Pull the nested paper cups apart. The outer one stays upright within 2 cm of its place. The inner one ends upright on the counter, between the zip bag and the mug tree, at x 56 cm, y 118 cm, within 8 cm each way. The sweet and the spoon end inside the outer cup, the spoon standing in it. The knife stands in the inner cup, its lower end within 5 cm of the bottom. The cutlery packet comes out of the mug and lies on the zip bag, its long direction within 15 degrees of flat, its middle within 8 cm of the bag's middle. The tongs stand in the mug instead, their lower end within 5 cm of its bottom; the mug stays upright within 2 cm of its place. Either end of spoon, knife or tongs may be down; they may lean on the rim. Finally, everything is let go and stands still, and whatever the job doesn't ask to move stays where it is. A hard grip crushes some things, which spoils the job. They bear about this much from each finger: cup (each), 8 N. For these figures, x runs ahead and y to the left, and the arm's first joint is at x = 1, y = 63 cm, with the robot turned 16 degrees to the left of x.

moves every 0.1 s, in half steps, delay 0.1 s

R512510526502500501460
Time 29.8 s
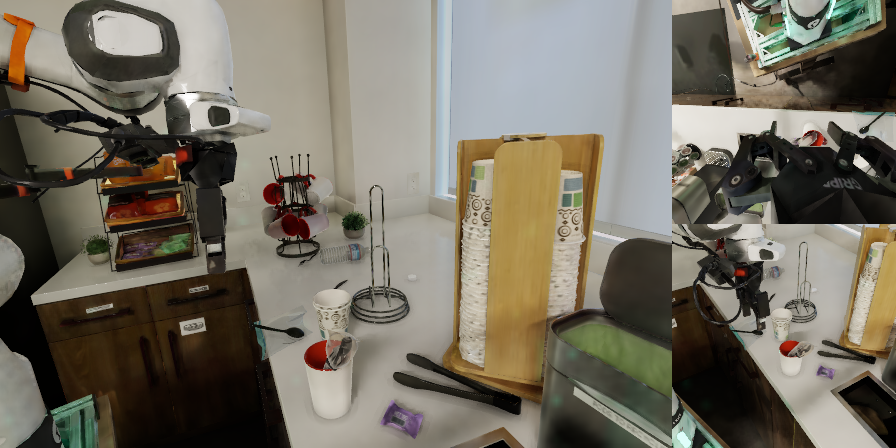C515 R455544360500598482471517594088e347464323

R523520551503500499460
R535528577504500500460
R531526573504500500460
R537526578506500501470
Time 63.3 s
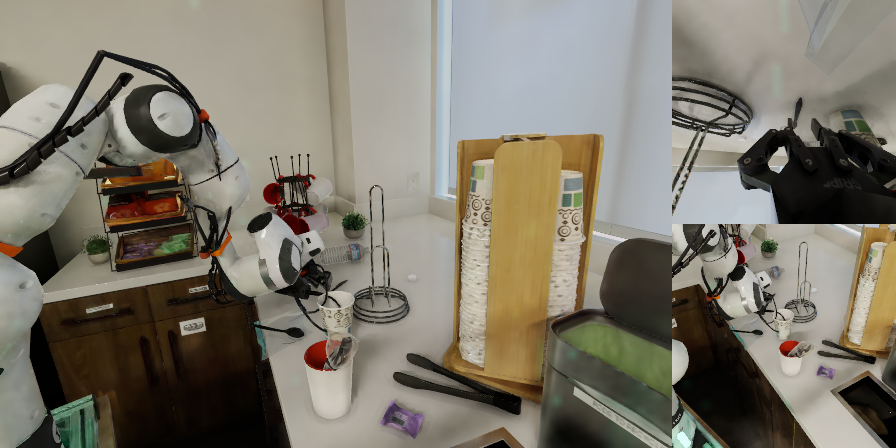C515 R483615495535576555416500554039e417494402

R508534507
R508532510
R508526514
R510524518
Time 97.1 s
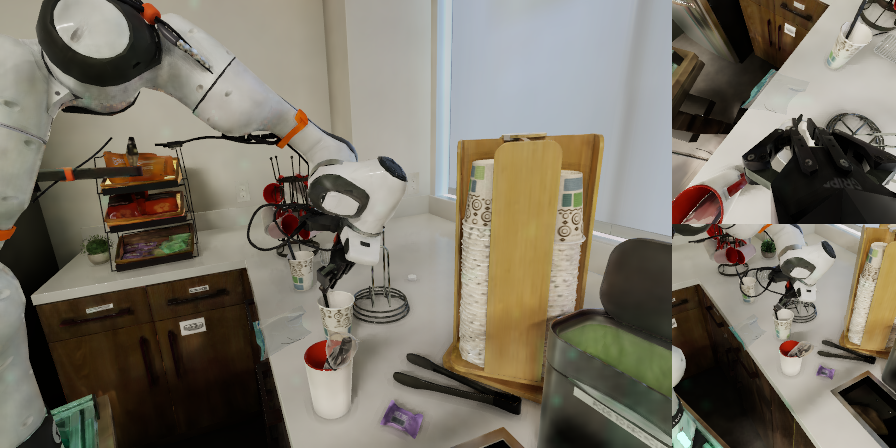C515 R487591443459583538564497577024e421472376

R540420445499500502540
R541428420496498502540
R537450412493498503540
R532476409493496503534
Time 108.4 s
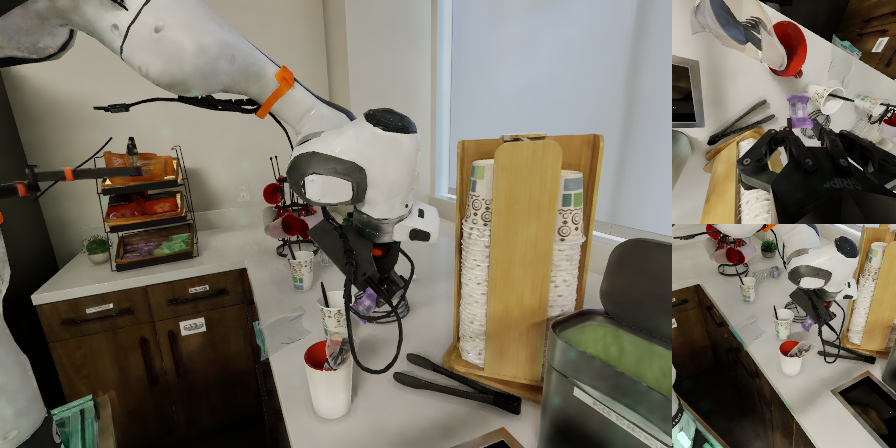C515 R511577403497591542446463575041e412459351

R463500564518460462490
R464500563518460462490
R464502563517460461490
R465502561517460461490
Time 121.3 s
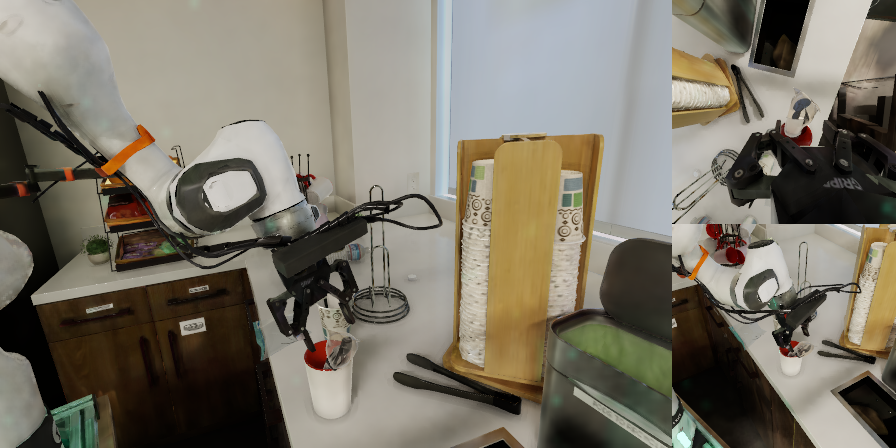C515 R492581374531595494419523446076e385453340

R515532502
R516526500
R516524500
R518524501
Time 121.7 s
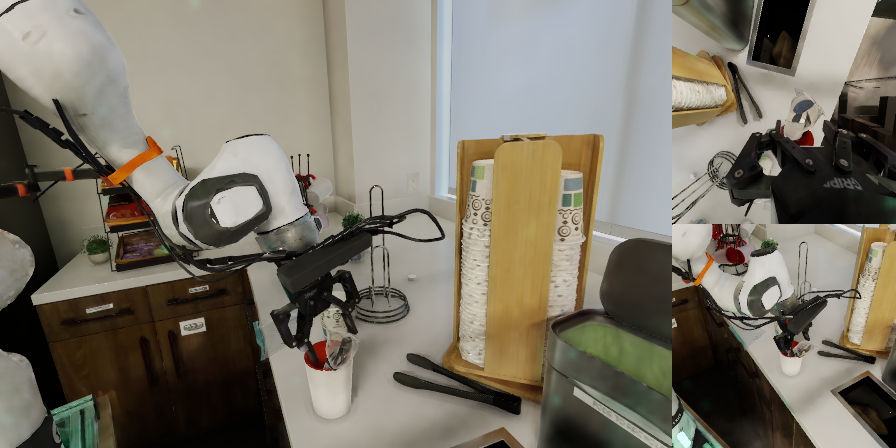C515 R493585374531595495419523446076e389453341

R515520502
R517520503
R517520503
R515518502
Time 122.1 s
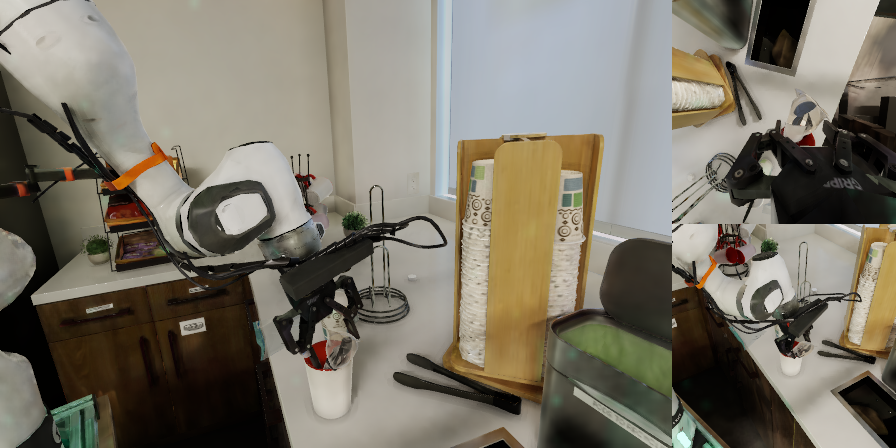C515 R494588373531595495419523446076e392454342

R513514501
R513510501
R512506503
R511504502
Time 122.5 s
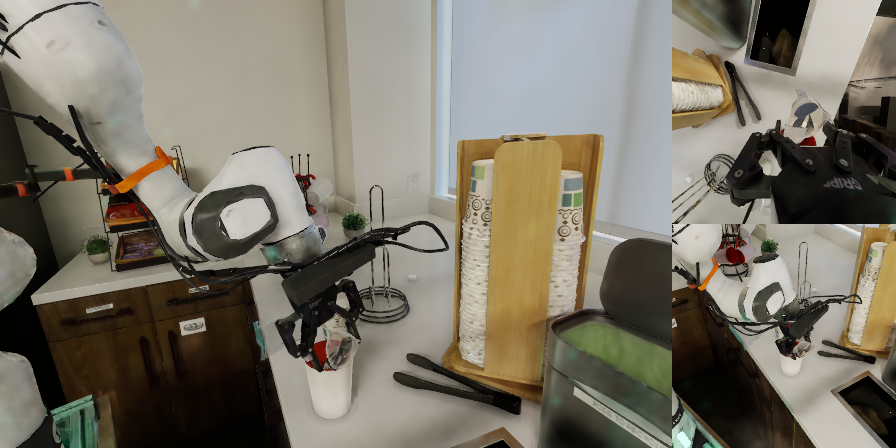C515 R494589373530595495419523446076e394454343

R511504502
R509504501
R507504500
R503504499
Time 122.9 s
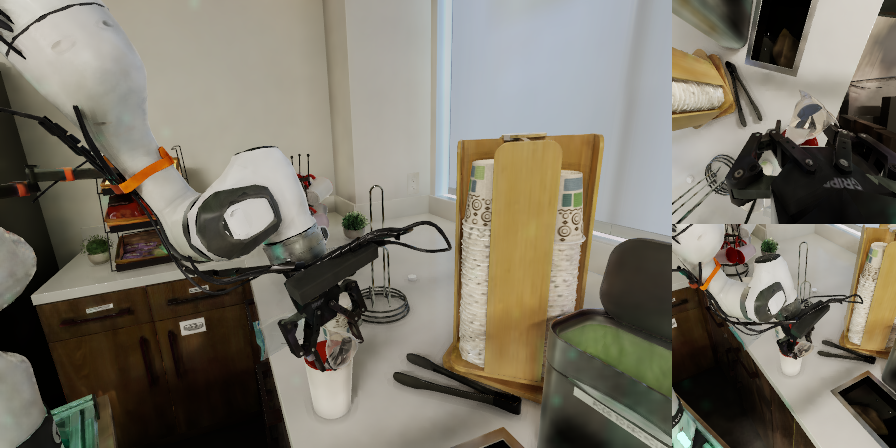C515 R495590374530595495419523446076e395454343

hold
hold
hold
hold
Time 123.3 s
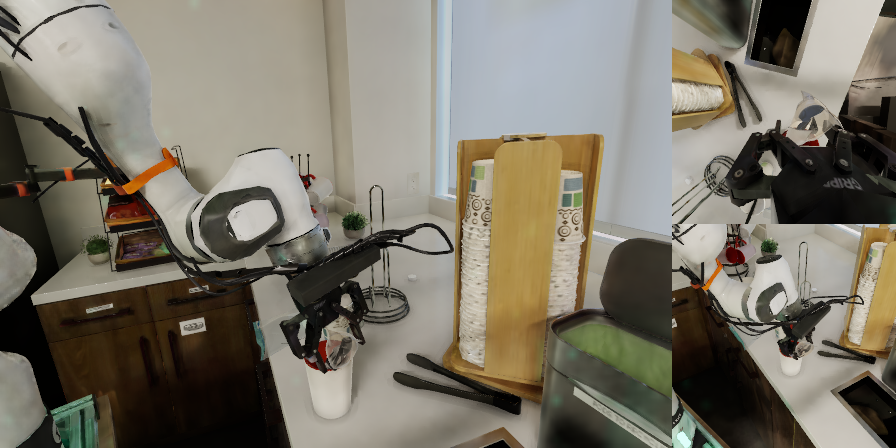C515 R496590374530595495419522446076e397454343

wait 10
R498498499500500500460
R498498499500500500460
R498498499500500500460
R498498499500500500460
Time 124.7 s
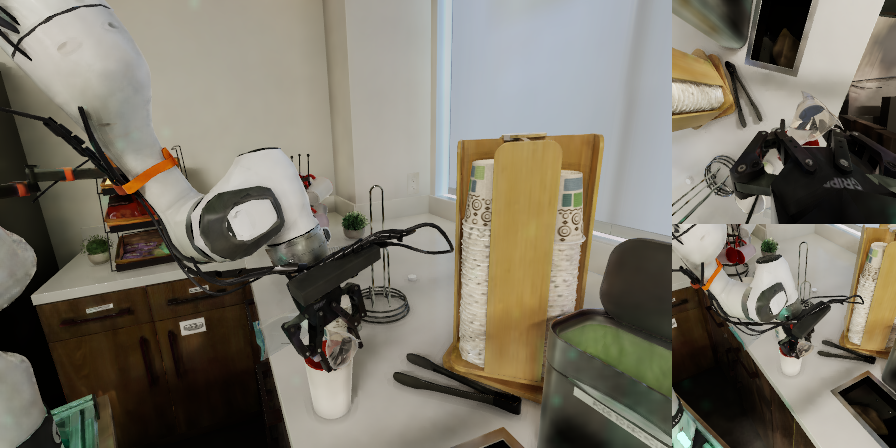C515 R496590374530595495419522446063e396454343

R498500499500500500460
R498500499500500500460
R497502498499500502460
R497502498499500502460
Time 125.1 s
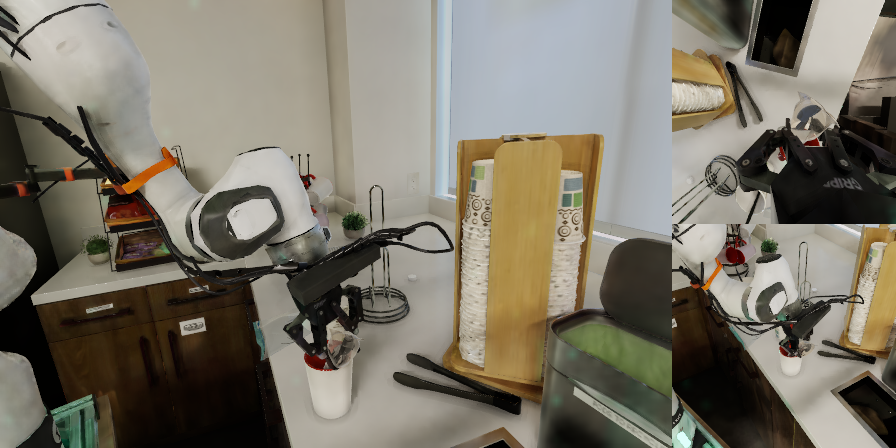C515 R496590374530595495419523446045e396454343

R498500499
R498500499
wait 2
R499482495
R502462489
R505432484
R506406478
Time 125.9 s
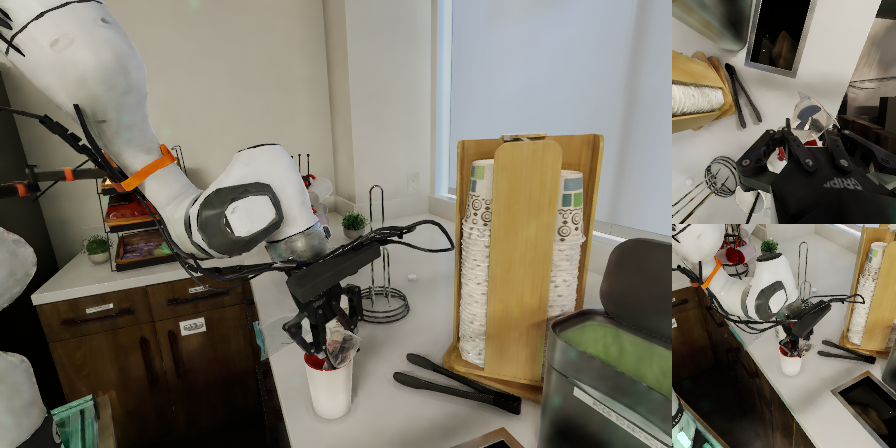C515 R496589373530595494418522446045e395454343

R508380475
R509364473
R509354473
R507352474
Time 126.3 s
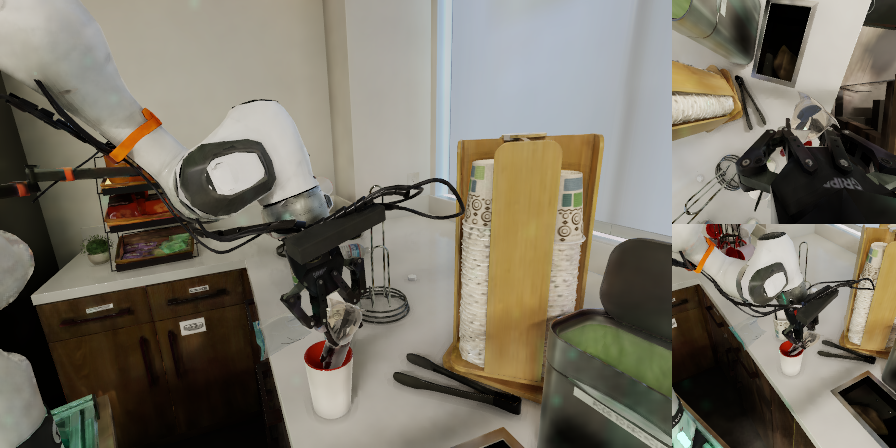C515 R497572367530595492418521447045e382453338

R504396486504496500490
R503440499504496500490
R502480508503496502490
R503502514505496503490
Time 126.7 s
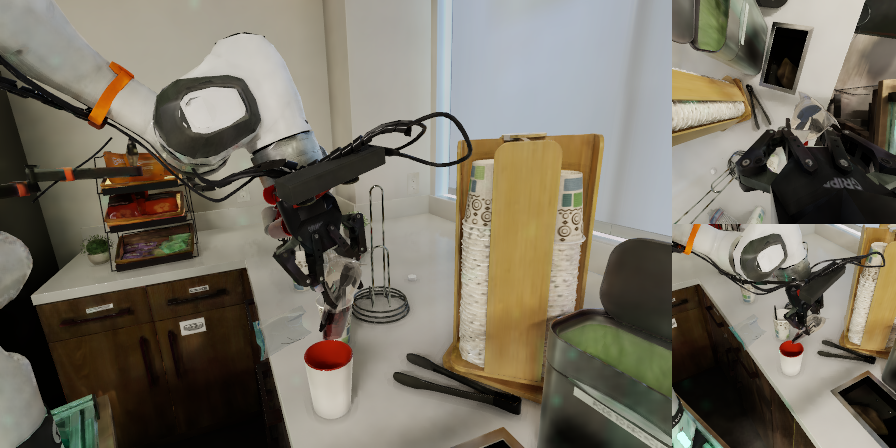C515 R498556363531595492418523447045e371454334

R504506512505496503490
R506506513505496503490
R506506509
R508504507
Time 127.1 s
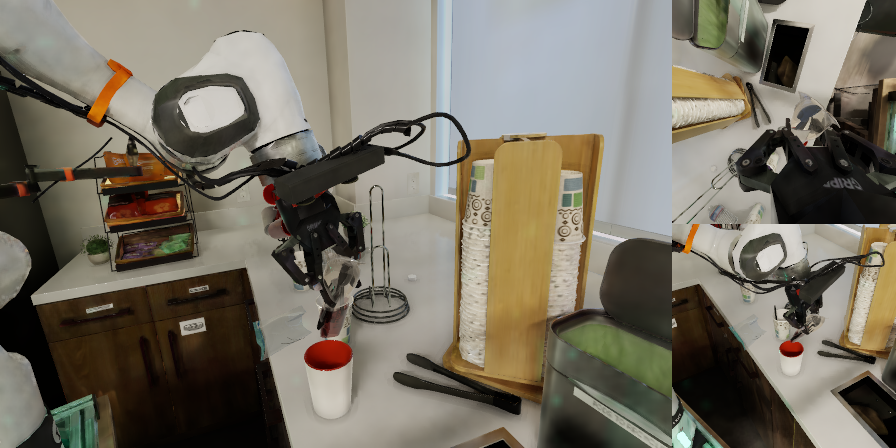C515 R497556364530595494419522446045e371455333

R509500505
R510498503
R508496502
R506498501
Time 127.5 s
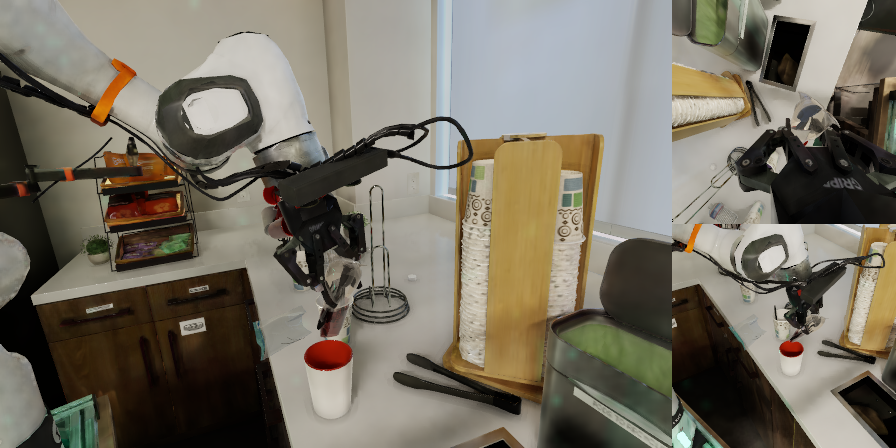C515 R498556364530595495419522446045e372454333

hold
hold
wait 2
R481500524506504501490
R463500550513510506490
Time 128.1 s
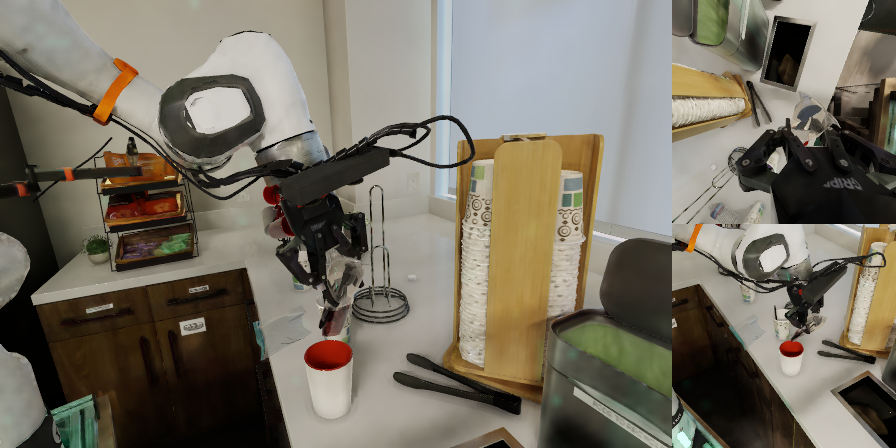C515 R498556365530595495419522446045e372454333

R444500569518514509490
R450498552515512507490
R439498550514514508490
R431498552515516509490
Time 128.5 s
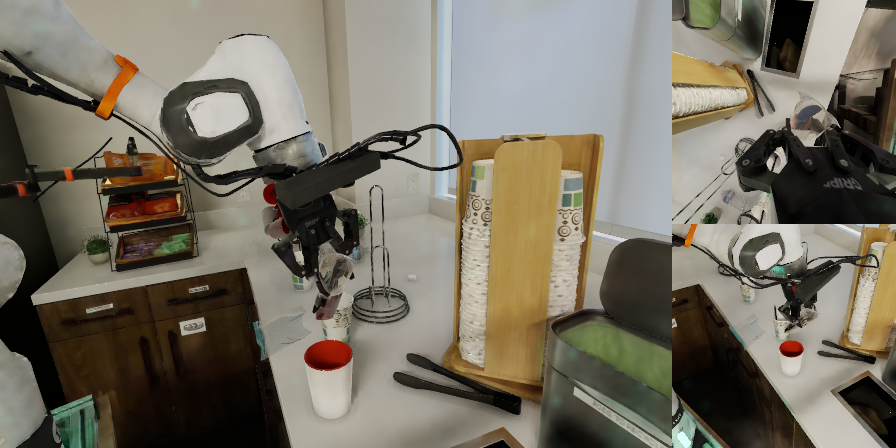C515 R495557374527596502417524451045e372454332

R422500563519518511490
R434500547514514508490
R433502548514516508490
R431508552515518509490
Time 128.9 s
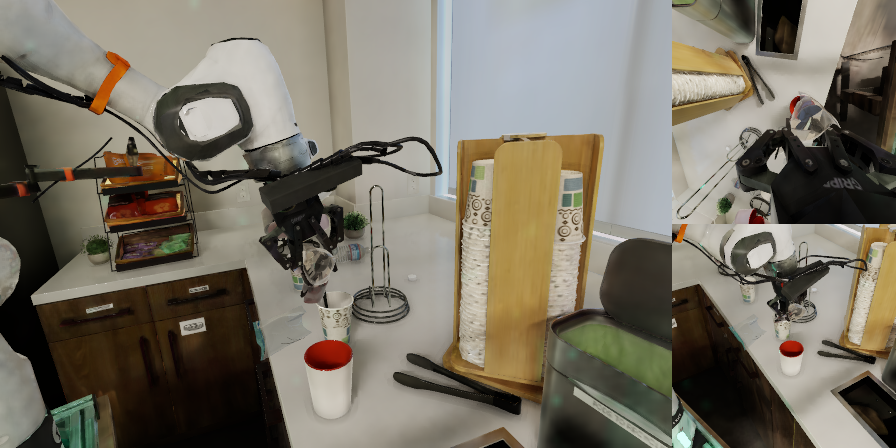C515 R488557383523597510413525458045e370455330

R427510563519518511490
R427518570521520512490
R429522574522520511490
R436528576524520510490
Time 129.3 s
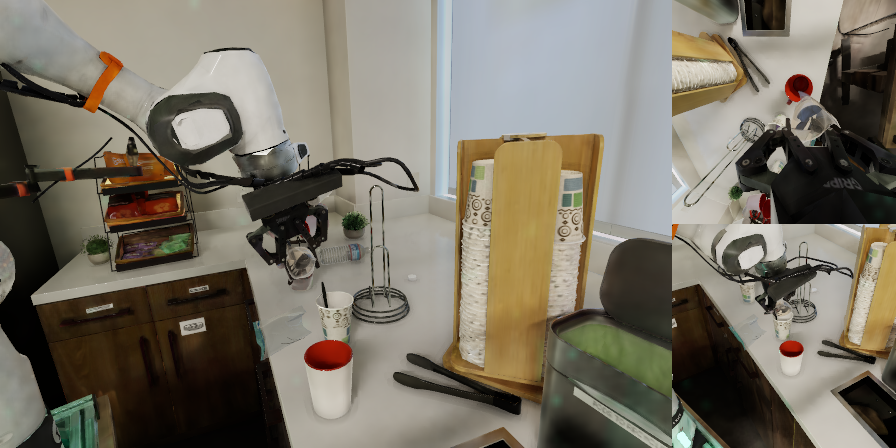C515 R480558394518597518409523467045e369455329

R443536575524522510490
R448542574523522509490
R455550574522522511490
R463558573522520511490
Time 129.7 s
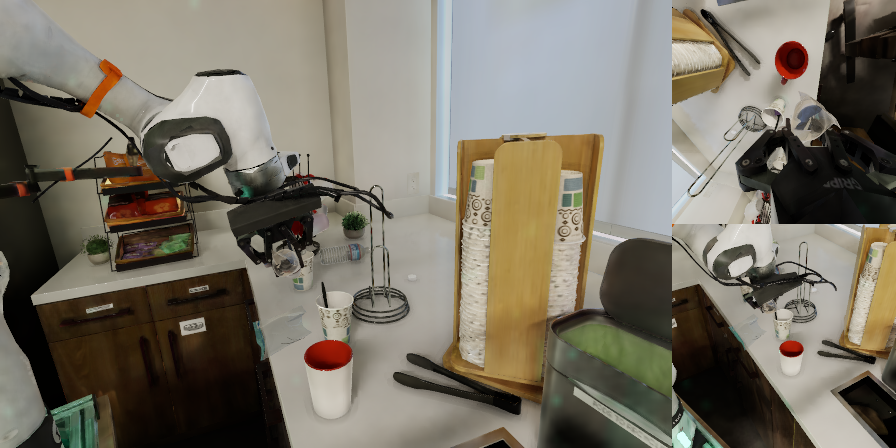C515 R472562406515594529405522478045e372455328

R468564572522520511490
R474568571522520511490
R482552545514514508490
R485556545512512507490
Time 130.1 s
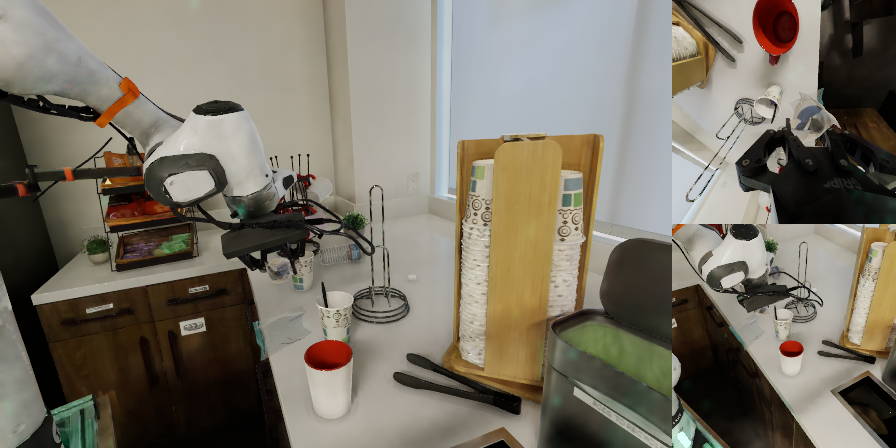C515 R467570418513591540402518490045e379454330

R489558549515512507490
R487564560519512507490
R491550546511508505490
R496552549510508503490
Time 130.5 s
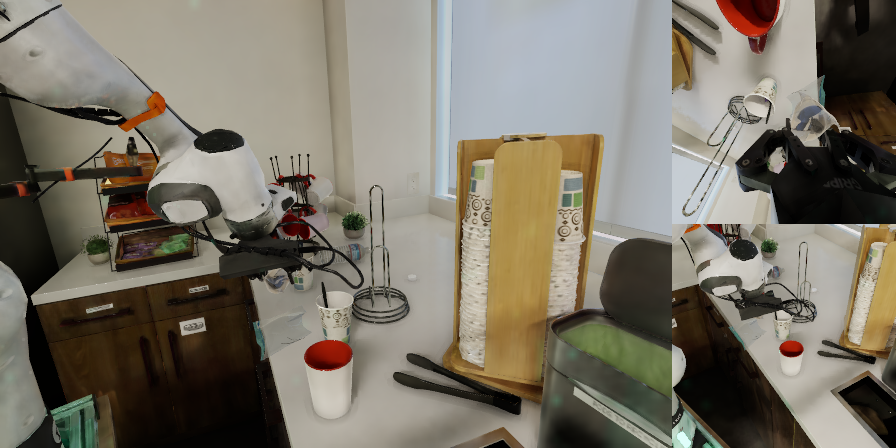C515 R464578425511587548401514499045e388453336

R500554558513510506490
R497560571517512506490
R503548553512508503490
R504552559511506502490
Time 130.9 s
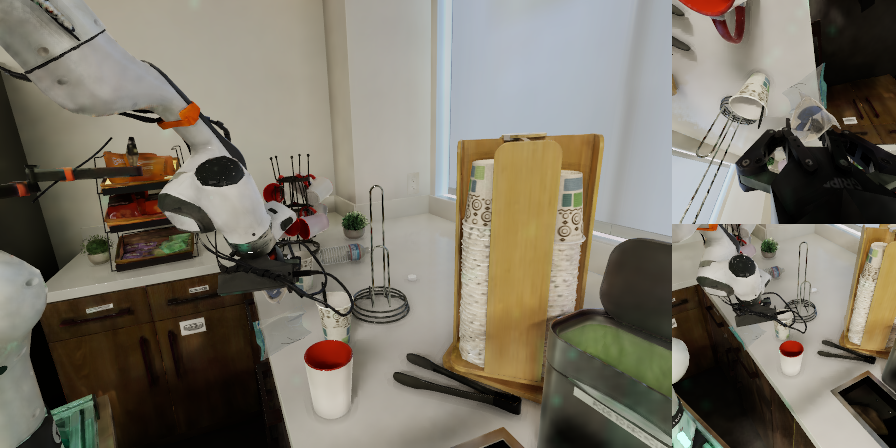C515 R462586432511583554401509506045e395454346

R502554567516508505490
R496560580521510508490
R499546563515506507490
R501556557513504506490
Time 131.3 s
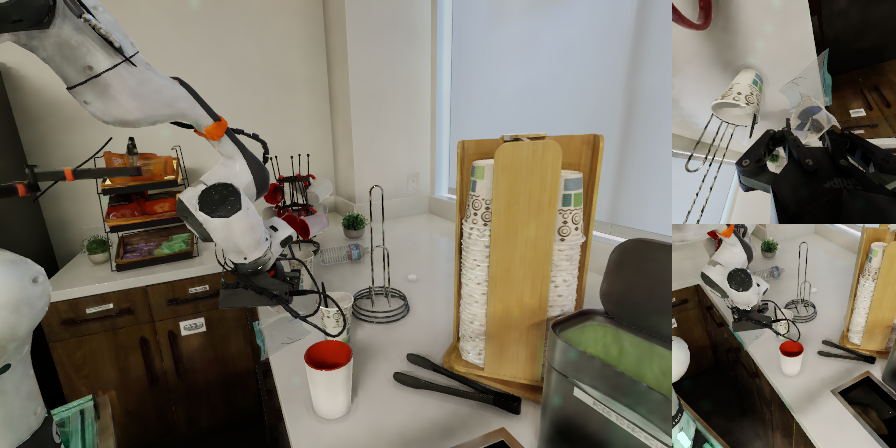C515 R461594440512580559401506513045e398457359

R497562559516504505490
R494566560517506506490
R497556547512504503490
R500554535508502502490
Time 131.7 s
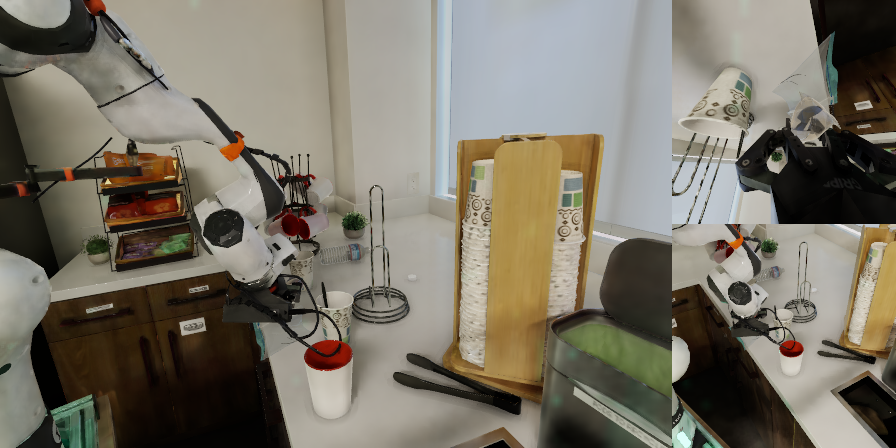C515 R460603447513576564402502518045e402461370

R501546526506500501490
R498542522506498501490
R499536518
R500530516
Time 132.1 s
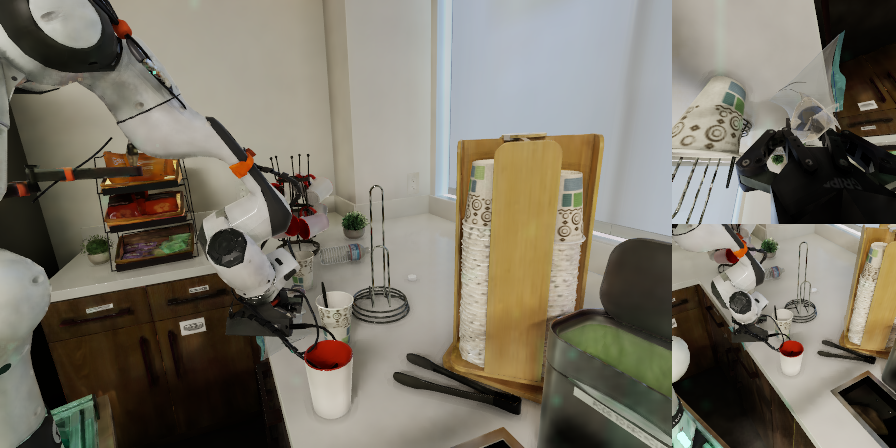C515 R460610449513575565402501519045e404465377

R501524514
R501518514
R499516513
R499514513506500501490
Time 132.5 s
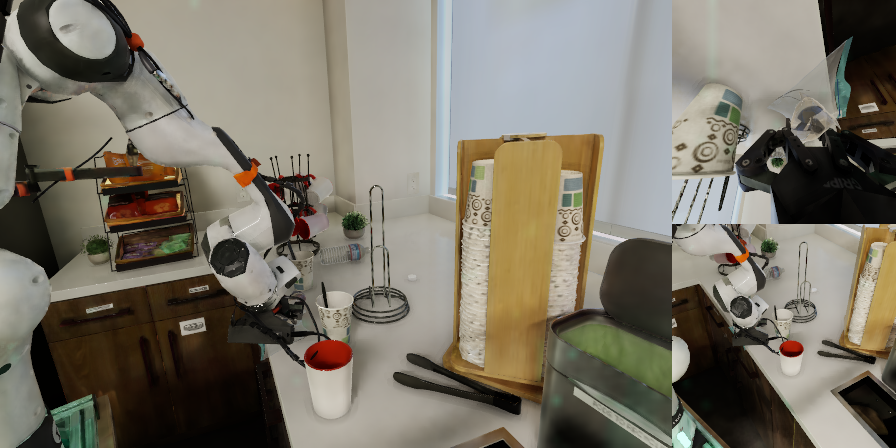C515 R460614450513575565402501519045e405468381

R497514512506500501490
R498510511506498501490e494510517
R498504511504498500490e493506512
R497500510
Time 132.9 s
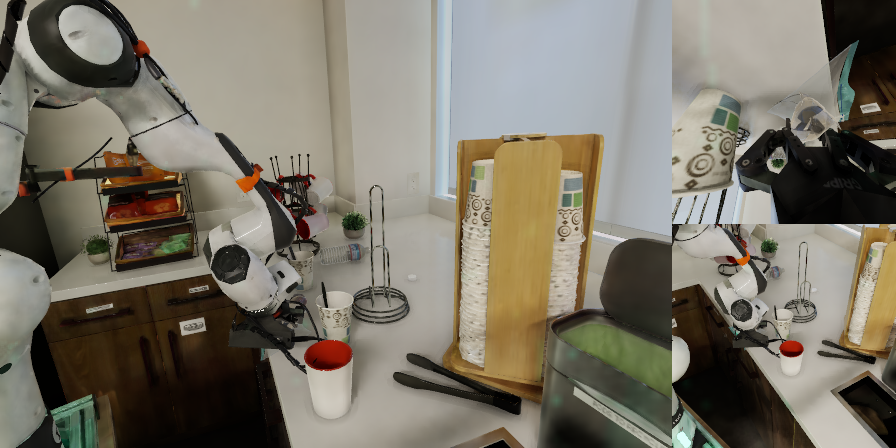C515 R461617450513575565402501519045e405469384

R493496512
R493494512506498501490
R494494510506498501490
R496496507
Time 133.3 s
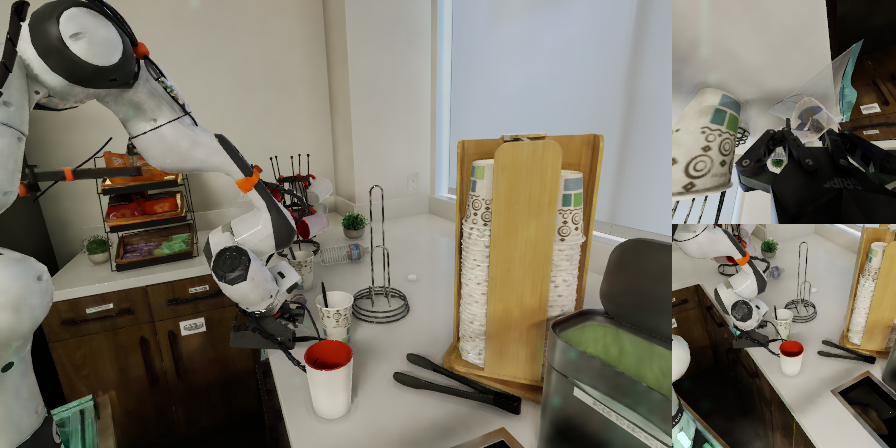C515 R461617451513574566402501519045e405470385

R496498502
R496500500
R496500500
R495500497
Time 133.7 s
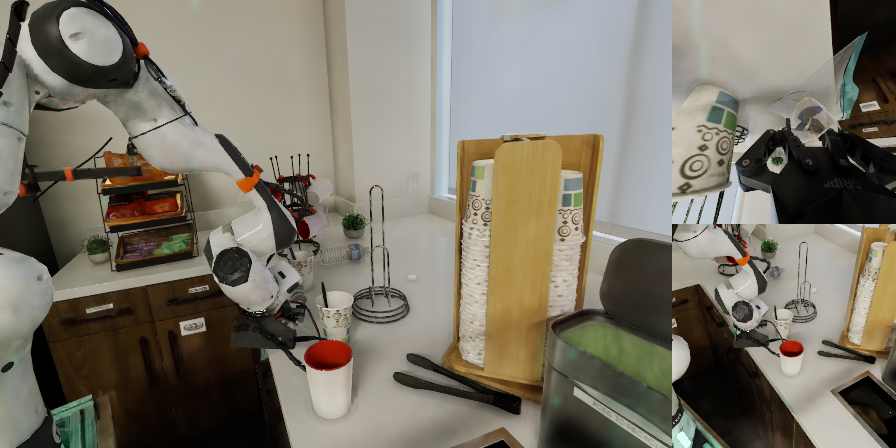C515 R461617452513573567402500518045e405470385

R495500497
R497500498
hold
hold
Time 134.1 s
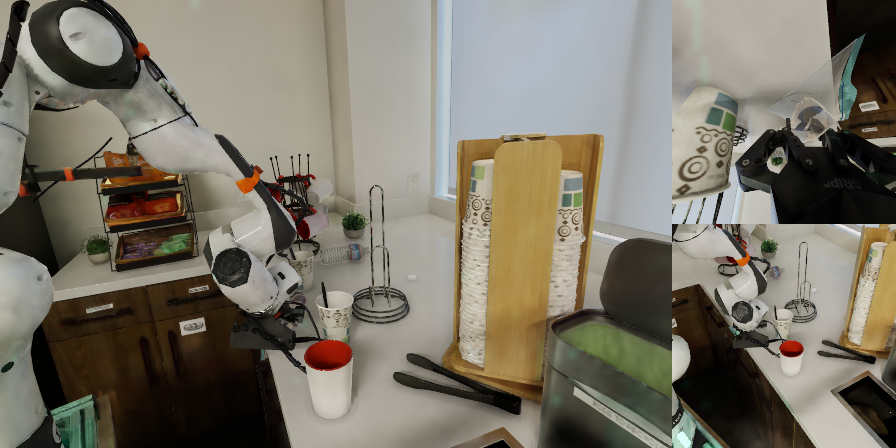C515 R460617451513573567402500518045e405470385

hold
R500498500500500500521
R500498500500500500521
R500498500500500500521
R500498500500500500515
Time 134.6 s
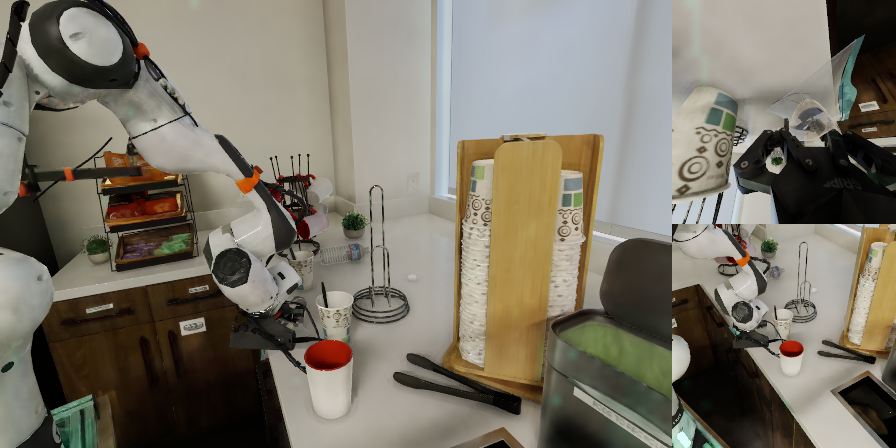C515 R460617451513573567402500518055e405470385

R500498500500500500506
hold
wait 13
R498452496
R498404496
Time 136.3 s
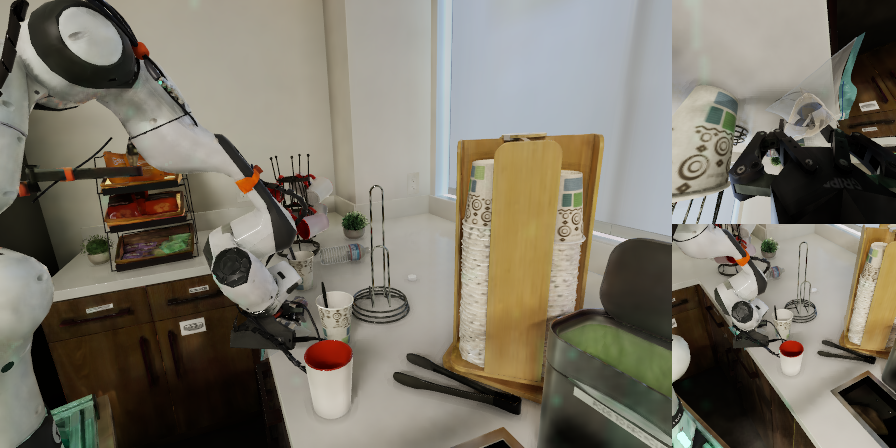C515 R460617452513573567402500518066e404469383

R474368484490494497519
R453346474484488495519
R420348459476480493516
R405364449473474491507
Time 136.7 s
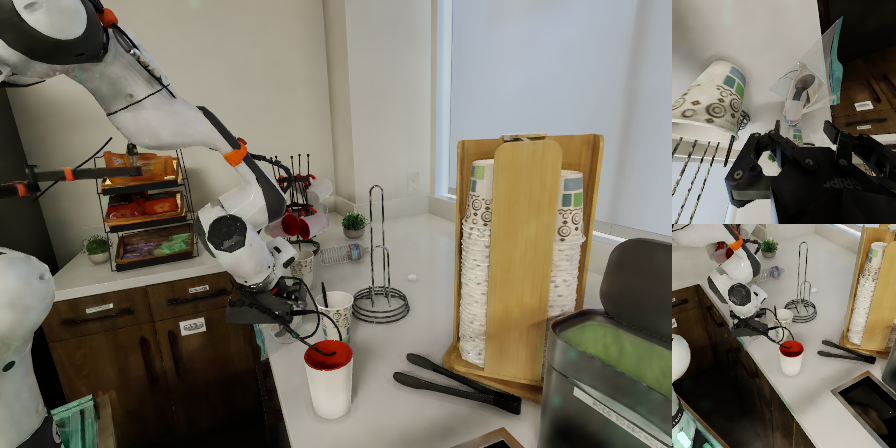C515 R459602450512577563401503514082e400462371

R419402456479480492500
R437420450476480490500
R455432440471476487500
R489446430463472484500e448488385
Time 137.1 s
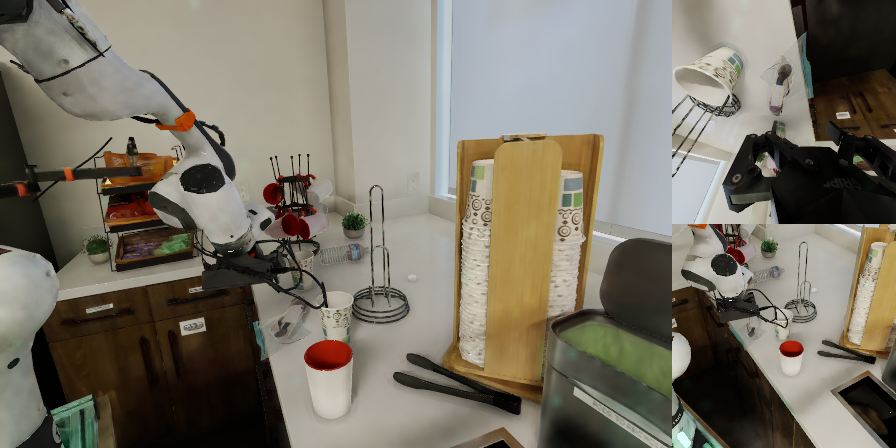C515 R448586445507583555400508501085e394455351

R516452423458466481500e440492405
R547464419456466480500e451494438
R571480414453466481500e464496467
R582496414455470482500e480498490
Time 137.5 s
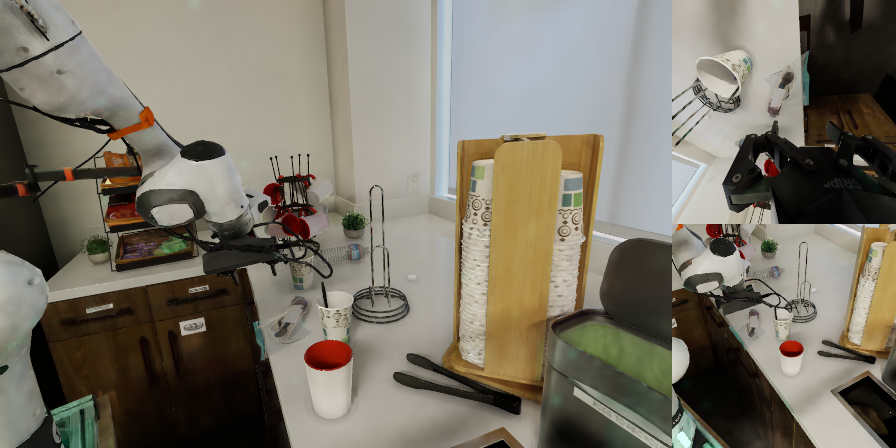C515 R448582441506588547402513488085e390453342

R594510421460476485500
R596520441467480489500
R597524460470482491500
R578524479477486495500
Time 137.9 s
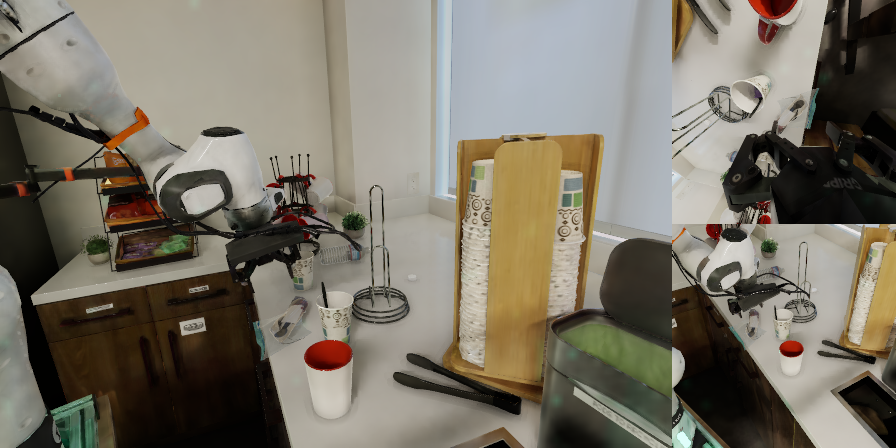C515 R461581427510595529407519469085e388453340

R582530484477486495500
R589532481475484494500
R600534474474480493500
R587530480477484495500
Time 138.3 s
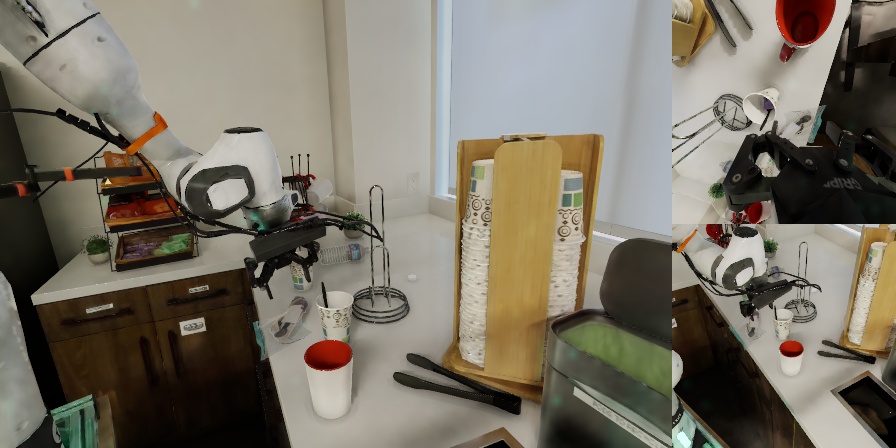C515 R471583423512597521411520460085e393454345

R591532478477484495500
R594534475475484494500
R602534471474482493500
R586532477479486496500
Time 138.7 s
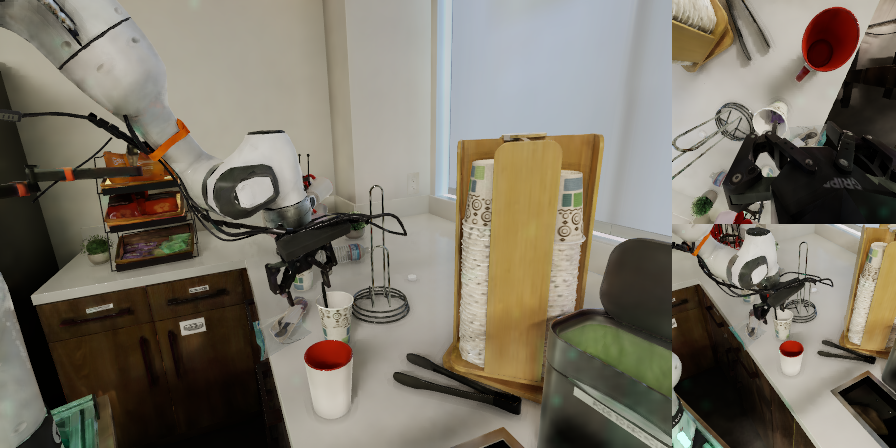C515 R482586419515598512415519451085e399455350

R589532477477484495500
R594534475475484494500
R605536470474482493500
R589532477477486495500
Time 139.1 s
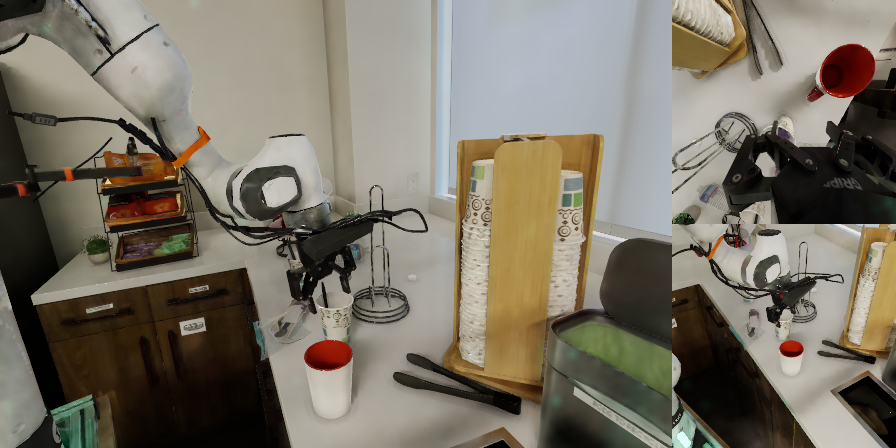C515 R493588415518598504420517442085e405457354

R591534473477484495500
R594534473475482494500
R603536469474482493500
R588532474478486494500
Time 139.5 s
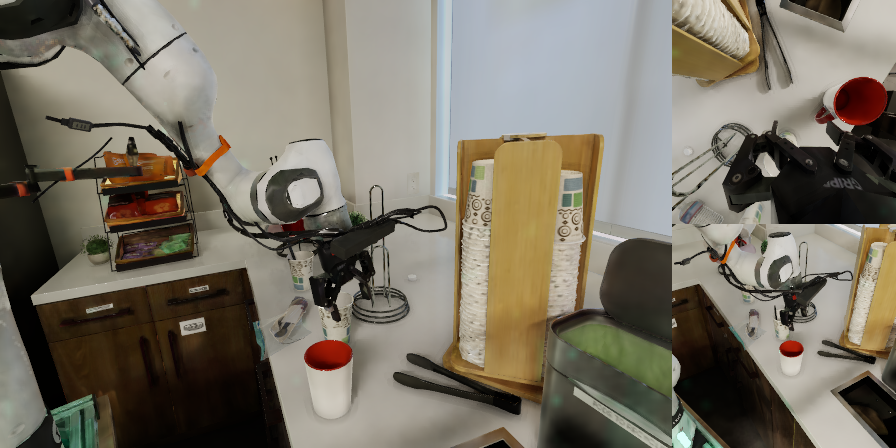C515 R502591411520598498425514435085e410460358

R591534473478486494500
R594536473475484494500
R600536470474482493500
R588534474478484494500
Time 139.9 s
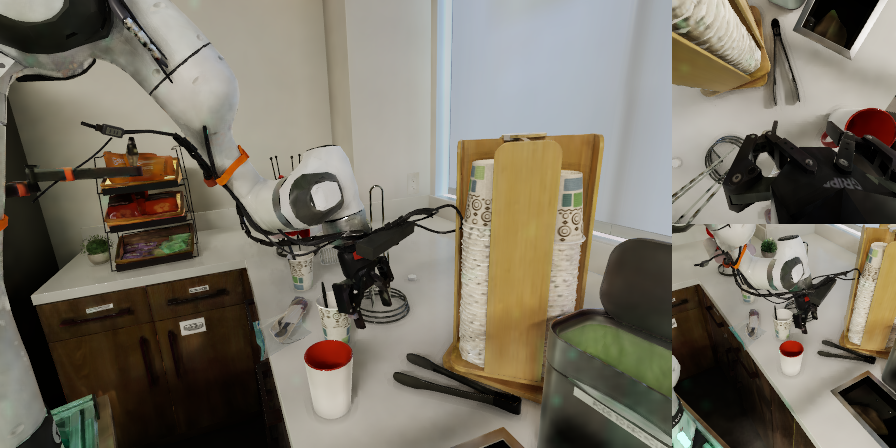C515 R515594406525596489432510428085e417463363

R582534477478486494500
R572532481480488495500
R566530484481490496500
R560526485483492497500
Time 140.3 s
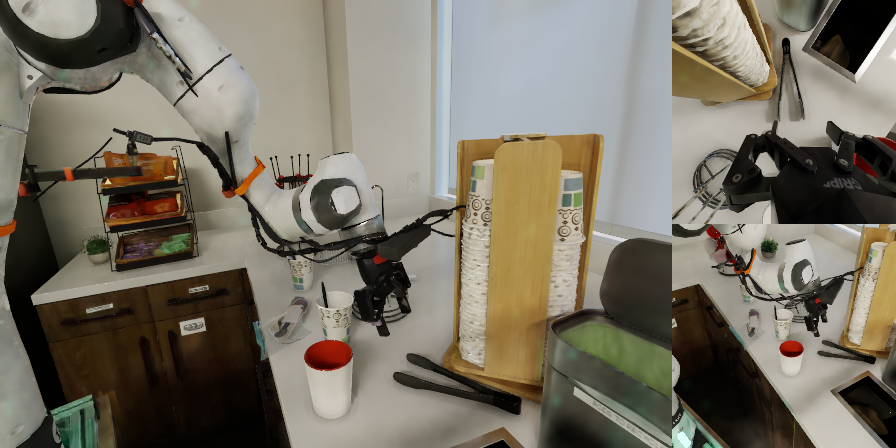C515 R524596402529594484437506422085e422467366

R552524487486492496500
R547522489488494497500
R539522489489494498500
R538520491489494498500
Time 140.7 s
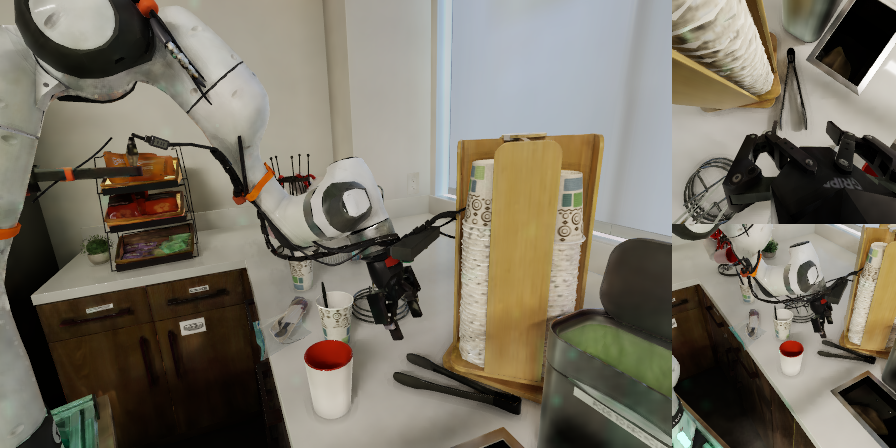C515 R529598401532593480440504420085e424470369

R536520491489494498500
R536520491489496498500
R531520491491496499500
R526520492493498500500
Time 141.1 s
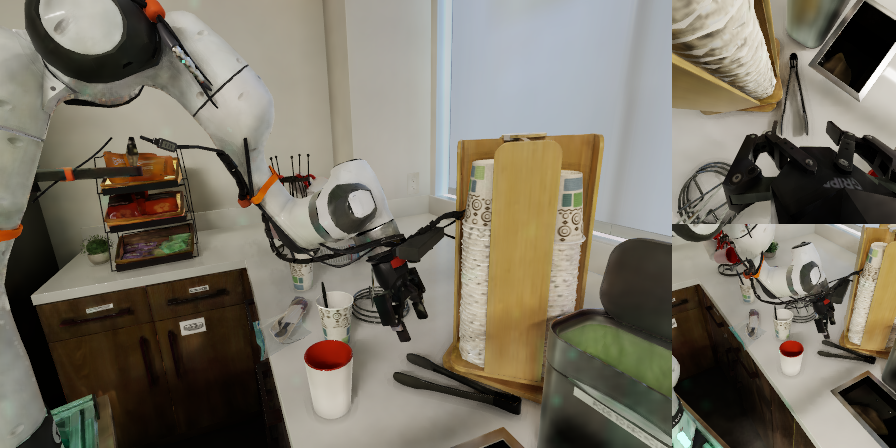C515 R532598400533592479442502419085e426471369

R520518494494498499500
R516516496494500499500
R515516498
R515516498
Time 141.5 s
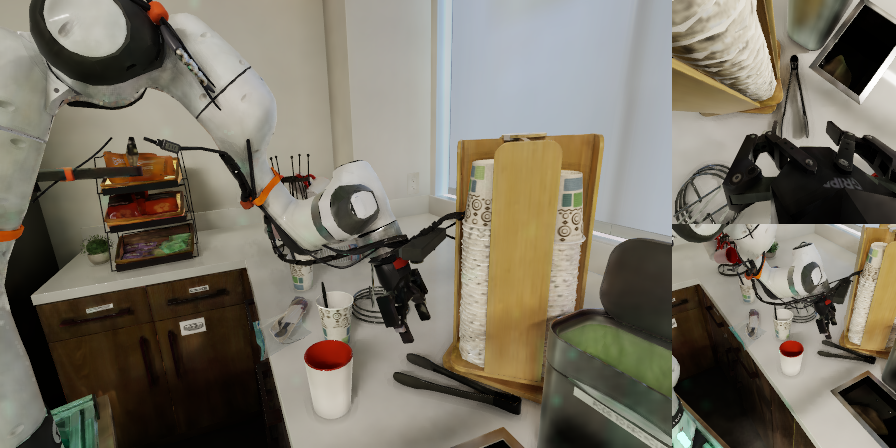C515 R533599399533592478443501418085e427472370

R514516497
R511512497
R507506500
hold
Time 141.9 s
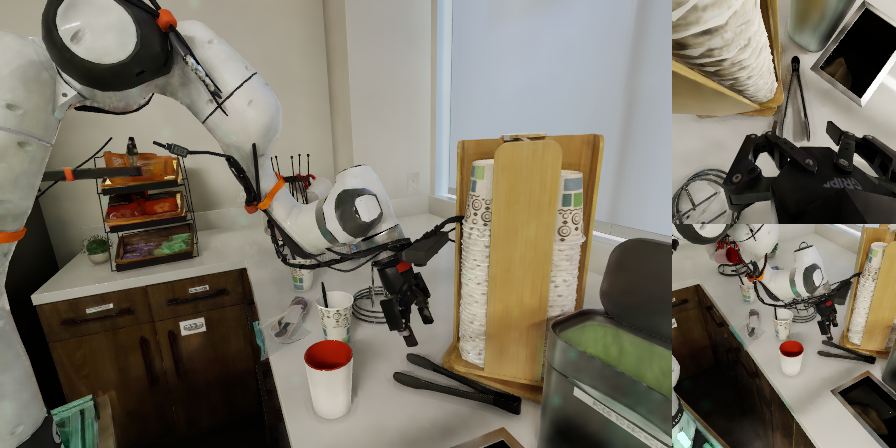C515 R535601399534591477443500418085e428473371

hold
R497496501
R495498501
R495498501
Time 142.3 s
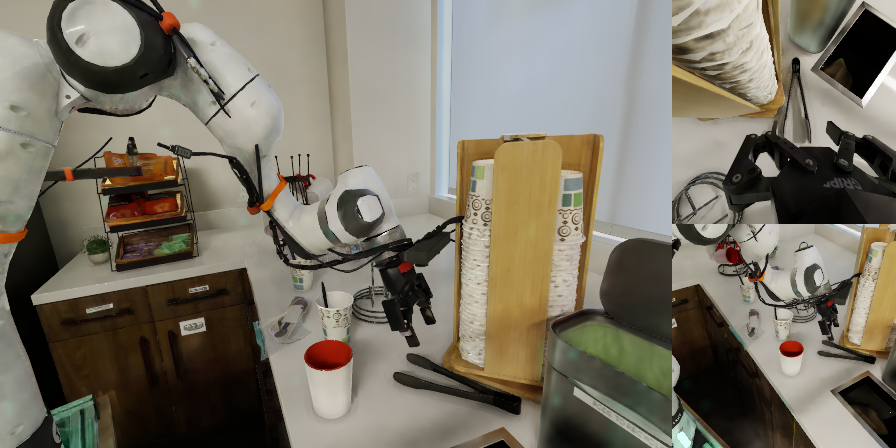C515 R536601399534591476442500418085e429474372

R495498501
R495498501
R496498500
R496498500
R496498500
R497498498
R497498498
R497498498
R497498498
R497498498
R496498500
R496500500
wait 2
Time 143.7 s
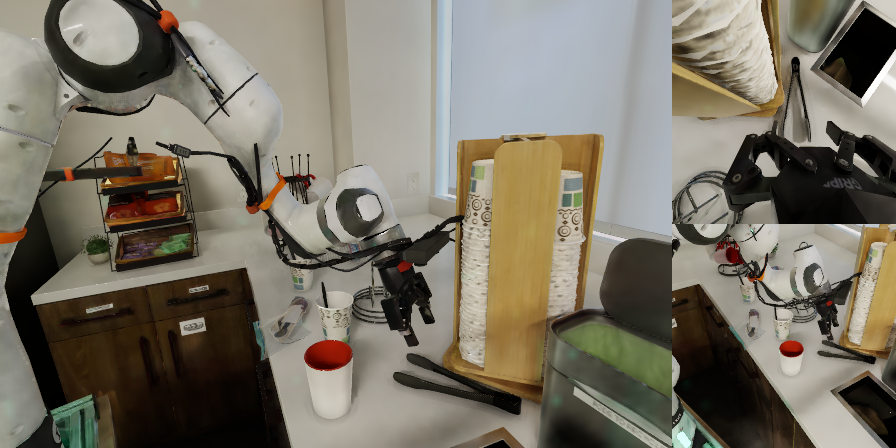C515 R535600399534591476442500418085e428474371

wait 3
R505530496
R507560492
R510566492
R518582497
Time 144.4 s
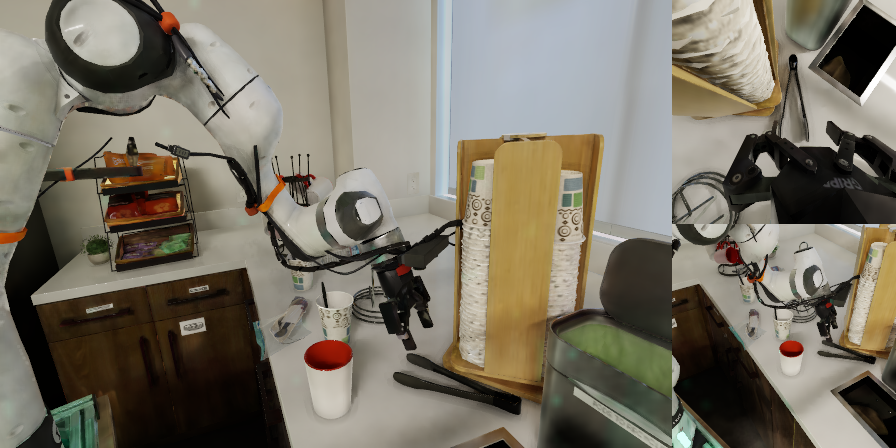C515 R534603398532591475442499419085e429474372

R523590500
R527586502
R530580504
R534564506
